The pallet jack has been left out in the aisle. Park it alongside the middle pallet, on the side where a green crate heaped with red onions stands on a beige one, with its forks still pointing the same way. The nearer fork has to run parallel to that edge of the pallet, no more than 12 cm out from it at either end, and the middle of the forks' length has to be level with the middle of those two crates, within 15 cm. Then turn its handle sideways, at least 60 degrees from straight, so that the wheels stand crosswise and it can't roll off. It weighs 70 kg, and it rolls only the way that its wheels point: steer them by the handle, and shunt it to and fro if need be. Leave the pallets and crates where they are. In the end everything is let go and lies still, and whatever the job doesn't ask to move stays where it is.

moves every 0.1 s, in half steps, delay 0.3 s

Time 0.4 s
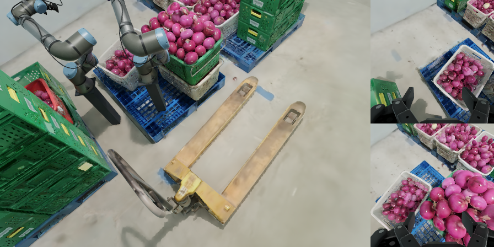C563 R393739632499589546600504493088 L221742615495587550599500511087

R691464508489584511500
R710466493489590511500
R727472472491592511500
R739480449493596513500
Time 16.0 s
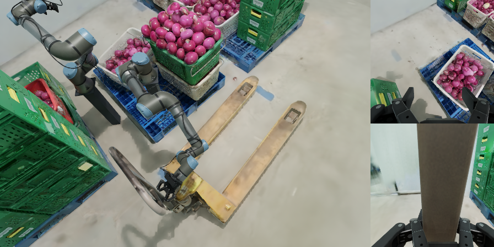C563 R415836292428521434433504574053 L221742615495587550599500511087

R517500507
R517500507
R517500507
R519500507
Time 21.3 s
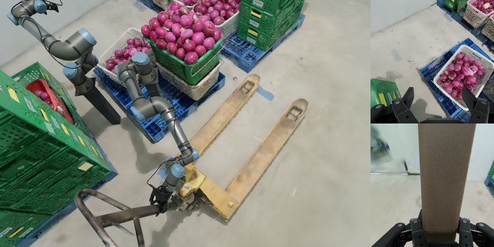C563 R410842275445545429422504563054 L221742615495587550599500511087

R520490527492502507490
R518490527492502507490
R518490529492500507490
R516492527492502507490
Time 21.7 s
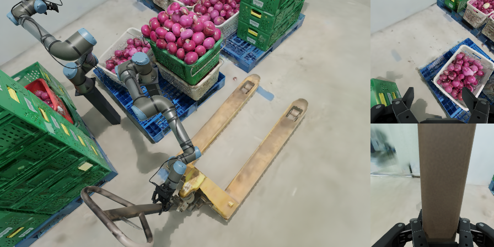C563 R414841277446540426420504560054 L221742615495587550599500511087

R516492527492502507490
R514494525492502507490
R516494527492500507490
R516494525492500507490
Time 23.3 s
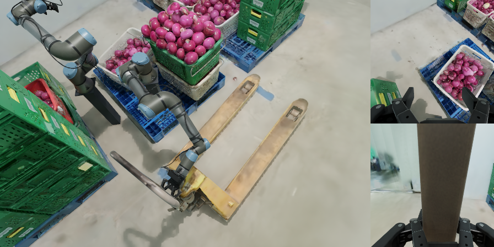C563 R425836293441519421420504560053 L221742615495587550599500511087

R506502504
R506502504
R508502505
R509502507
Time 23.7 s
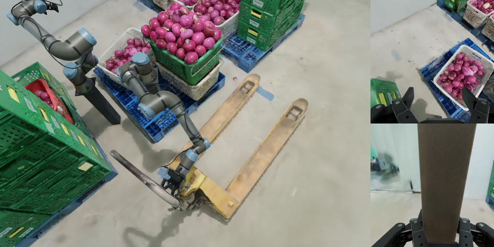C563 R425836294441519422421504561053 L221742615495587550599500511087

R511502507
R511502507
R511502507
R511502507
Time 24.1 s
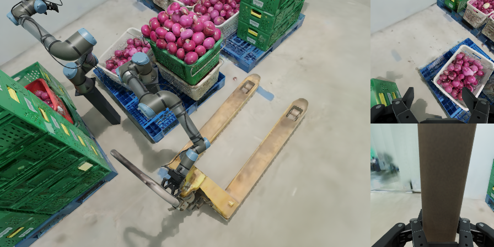C563 R425836294441519422421504561053 L221742615495587550599500511087

R513502509
R515502509
R515502509
R515502509
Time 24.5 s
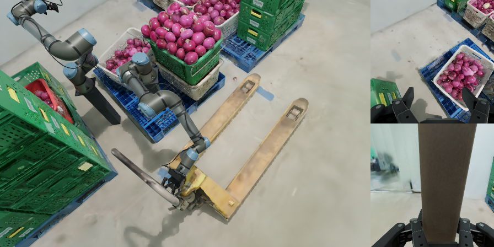C563 R426836295441519422421504561053 L221742615495587550599500511087

R515502509
R515502509
R515502507
R515502507
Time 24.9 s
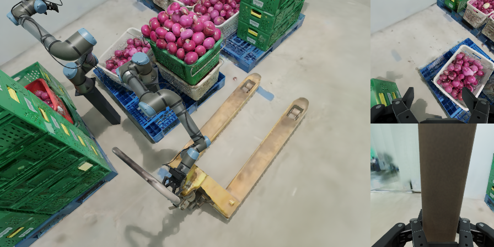C563 R426836297441519422421504561053 L221742615495587550599500511087

R515502507
R515502509
R515502509
R517502509
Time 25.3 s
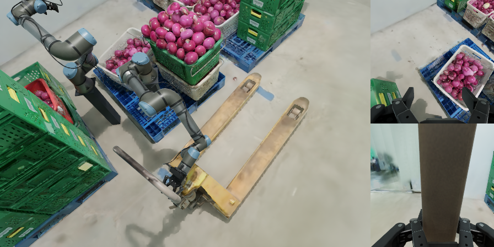C563 R427836298440519422421504561053 L221742615495587550599500511087

R515502509
R515502509
R515502509
R517502509
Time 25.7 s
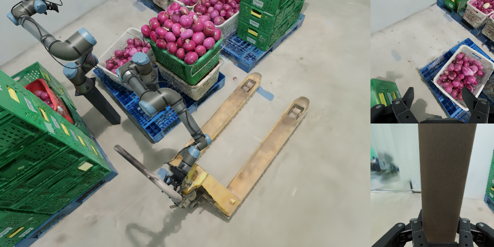C563 R428836299440519422421504561053 L221742615495587550599500511087

R515502509
R515502509
R517502509
R517502509
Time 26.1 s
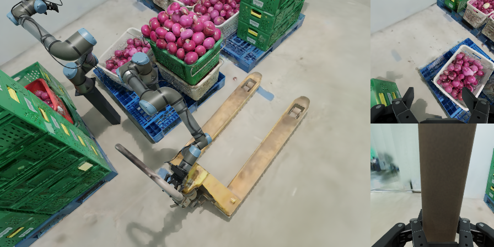C563 R429836300440519422421504561053 L221742615495587550599500511087

R517502509
R517502509
R515502509
R515502509
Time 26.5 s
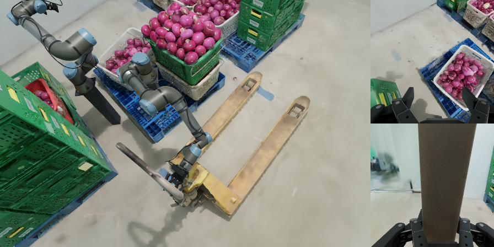C563 R430836302440519422421504561053 L221742615495587550599500511087

R515502509
R515502509
R512502505
R512502505
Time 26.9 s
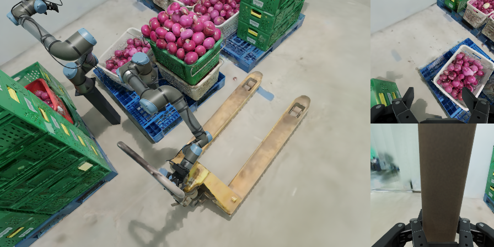C563 R431836303441519422421504561054 L221742615495587550599500511087

R512502505
R512502505
R515502507
R514502505
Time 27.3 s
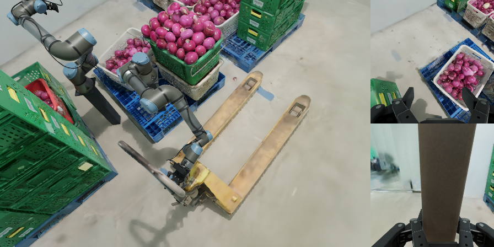C563 R432836304441519422421504561053 L221742615495587550599500511087

R515502507
R512502505
R512502505
R512502505
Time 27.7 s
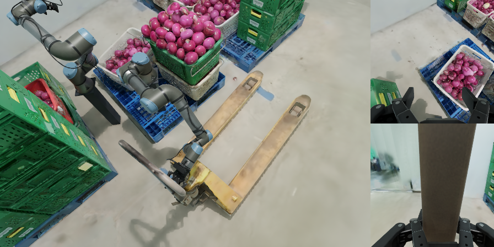C563 R433836305440519422421504561053 L221742615495587550599500511087

R512502505
R512502505
R512502505
R512502505
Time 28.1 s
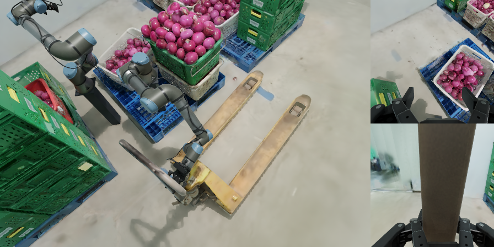C563 R433836305441519422421504561053 L221742615495587550599500511087

R512502505
R512502505
R512502505
R512502505
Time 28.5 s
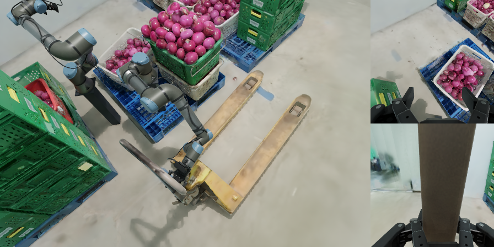C563 R433836306441519422421504561053 L221742615495587550599500511087

R512502503
R510502503
R510502501
R510502501
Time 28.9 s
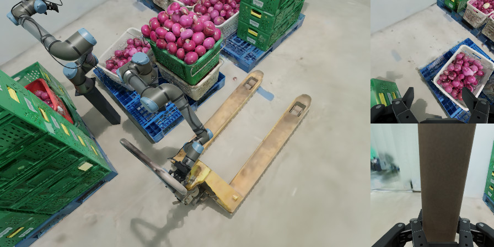C563 R434836306440519422421504561053 L221742615495587550599500511087

R508502501
R508502501
R508502501
R508502501
R508502501
R508502501
R508502501
R508502501
R510502501
R510502503
R512502505
R512502505
R515502507
R517502507
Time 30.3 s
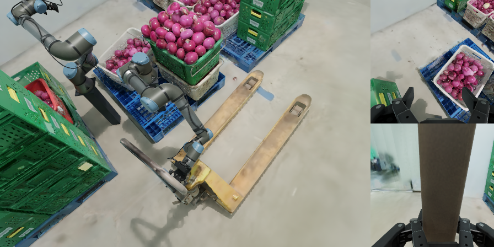C563 R434836307441519422421504561053 L221742615495587550599500511087

R517502509
R517502509
R517502509
R517502509
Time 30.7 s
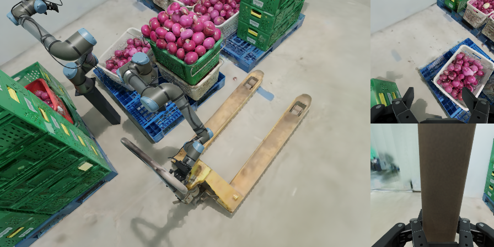C563 R435836307440519422421504561053 L221742615495587550599500511087

R517502509
R517502509
R517502509
R517502509
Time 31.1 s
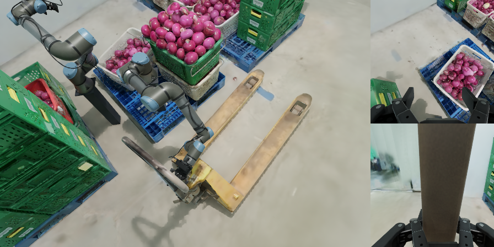C563 R436836309440519422421504561053 L221742615495587550599500511087

R517502509
R517502509
R517502509
R515502509
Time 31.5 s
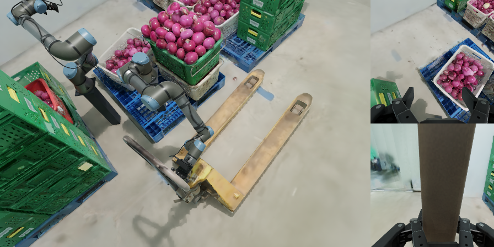C563 R437836310440519422421504561053 L221742615495587550599500511087

R517502509
R517502509
R515502509
R515502509
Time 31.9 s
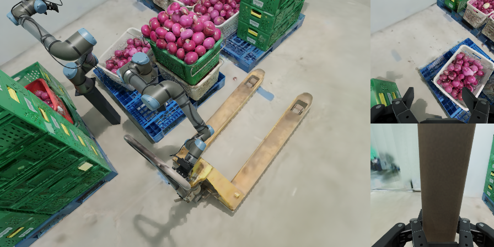C563 R438836311440519422421504561053 L221742615495587550599500511087

R515502509
R515502509
R515502509
R515502509
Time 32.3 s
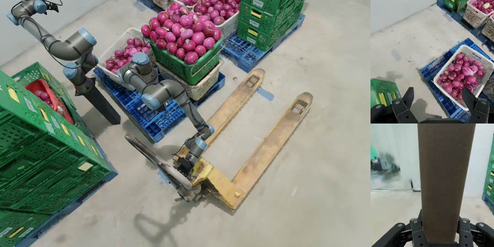C563 R439836312441519422421504561053 L221742615495587550599500511087

R515502509
R515502509
R515502509
R515502509
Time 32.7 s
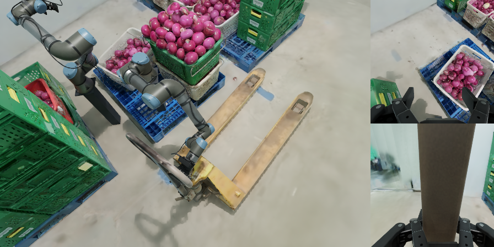C563 R440836314441519422421504561053 L221742615495587550599500511087

R515502511
R515502509
R515502509
R515502509
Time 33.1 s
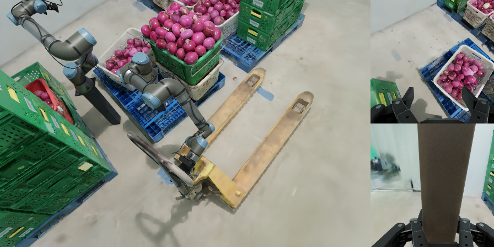C563 R441836315441519422421504561053 L221742615495587550599500511087

R515502509
R515502509
R515502509
R515502509
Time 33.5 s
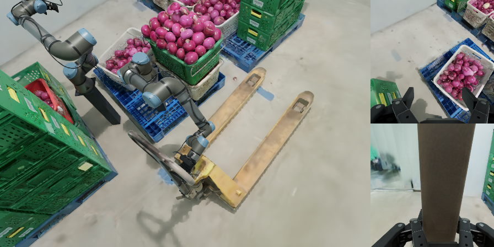C563 R442836316441519422421504561053 L221742615495587550599500511087

R515502511
R515502511
R515502511
R515502509
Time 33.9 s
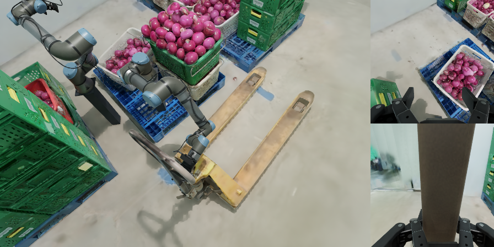C563 R443836317441519422421504561053 L221742615495587550599500511087

R515502509
R515502509
R515502509502500500490
R515502509
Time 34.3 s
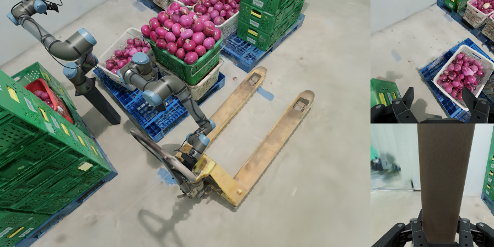C563 R444836319441519422421504561054 L221742615495587550599500511087

R515502509
R515502511
R515502511
R515502511
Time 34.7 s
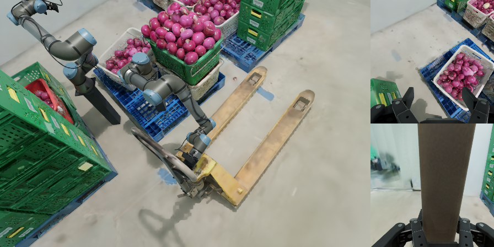C563 R445836320440519422421504562054 L221742615495587550599500511087

R515502509
R513502509
R515502509
R515502509
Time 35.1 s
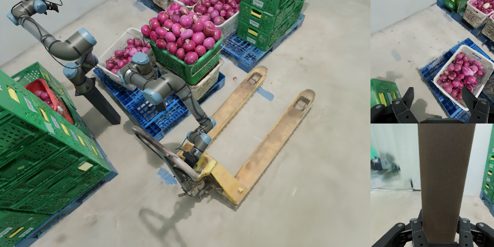C563 R446836321440519422421504562054 L221742615495587550599500511087

R515500509
R515502511
R515502511
R515502511
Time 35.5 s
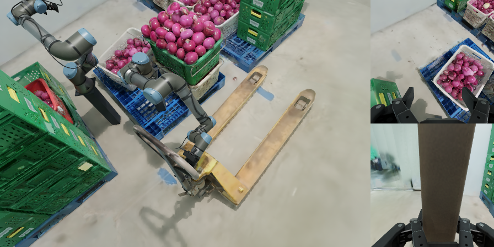C563 R447836322440519422421504562053 L221742615495587550599500511087

R513502509
R513502509
R513502509
R513500511
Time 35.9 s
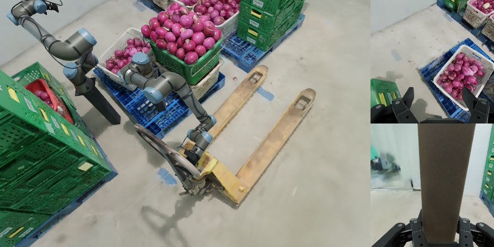C563 R448836324440519422421504562054 L221742615495587550599500511087

R513502507
R511502507
R510500505
R511502507
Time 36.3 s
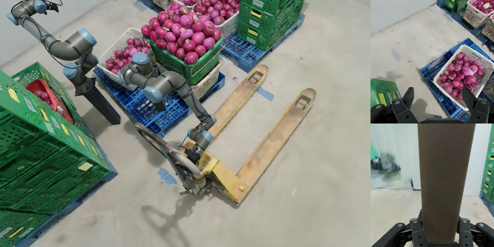C563 R449836325440519422421504562054 L221742615495587550599500511087

R511500507
R511500507
R511500507
R510500505
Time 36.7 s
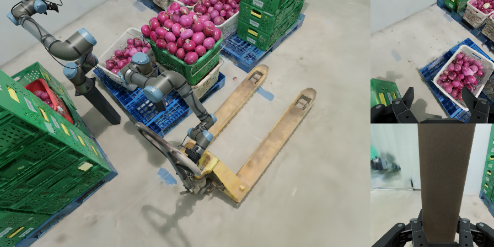C563 R449836325440519422421504562054 L221742615495587550599500511087

R510500505
R510502505
R511502507
R511502507
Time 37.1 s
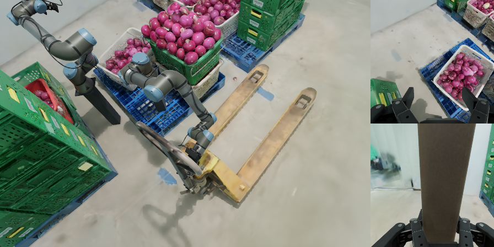C563 R450836326440519422421504562054 L221742615495587550599500511087

R511500507
R511500507
R510502505
R511500507
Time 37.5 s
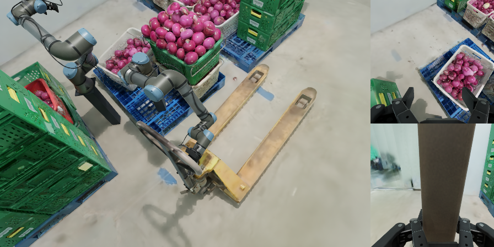C563 R450836327440519422421504562054 L221742615495587550599500511087

R511500507
R510502505
R510500503
R508500501
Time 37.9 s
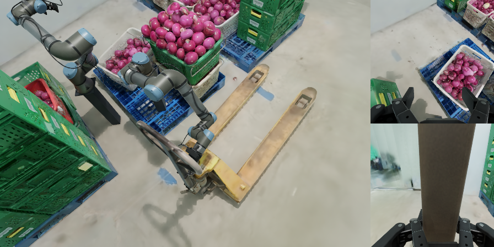C563 R451836327440519422421504562054 L221742615495587550599500511087

R506502502
R506502502
R506500502
R506500502
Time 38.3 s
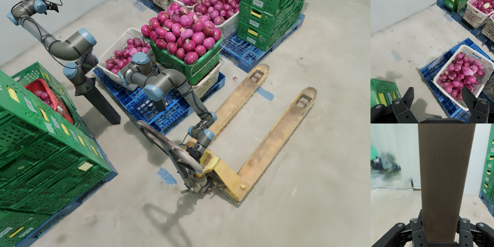C563 R451836328440519422421504562054 L221742615495587550599500511087

R508500501
R508500501
R506502502
R506502502
R506500502
R506500502
R508500503
R508500503
R510502505
R513500507
R513500509
R515502509
R515502509
R515502509
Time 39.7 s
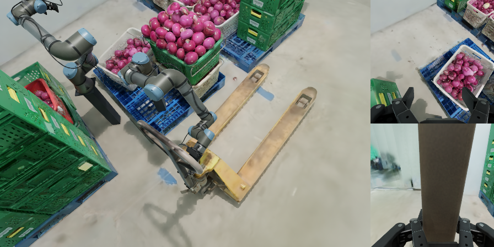C563 R451836328440519422421504562054 L221742615495587550599500511087

R515502509
R515502511
R515502511
R515502511
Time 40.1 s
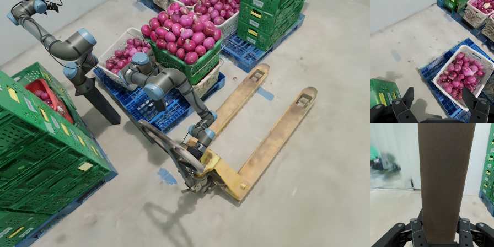C563 R452836329440519422421504562054 L221742615495587550599500511087

R515500509
R515500509
R515502509
R515502511
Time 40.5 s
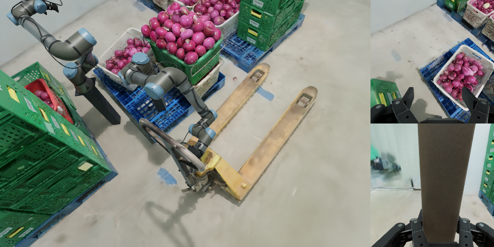C563 R454836330440519422421504562054 L221742615495587550599500511087

R515502511
R515502511
R515500511
R515500511
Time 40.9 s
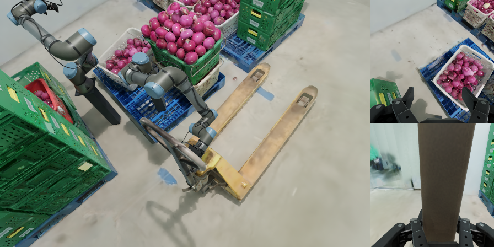C563 R455836331440519422421504562054 L221742615495587550599500511087

R515502511
R513500509
R513500509
R513502511
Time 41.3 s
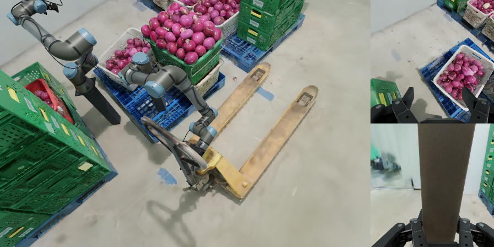C563 R456836333440519422421504562054 L221742615495587550599500511087

R513502511
R513502511
R513502511
R513502511
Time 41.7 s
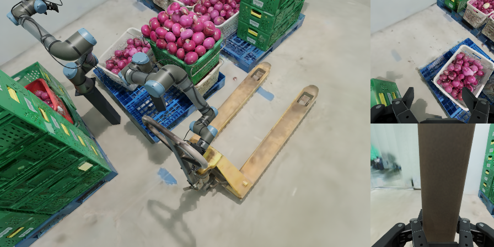C563 R457836334440519422421504562054 L221742615495587550599500511087

R513500511
R513500509
R513500509
R513500509
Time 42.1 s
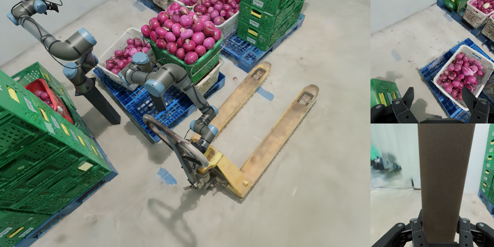C563 R458836335440519422421504562054 L221742615495587550599500511087

R513500511
R513500511
R513502511
R513500511
